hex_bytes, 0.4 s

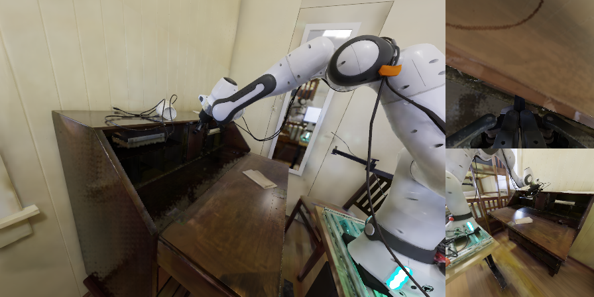R -128 198 792, -43 81 40, 5 -42 91, 0. Camera 385, 5 32 94, 99 -17 0

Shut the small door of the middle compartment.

6D671E6517FD8148058B0
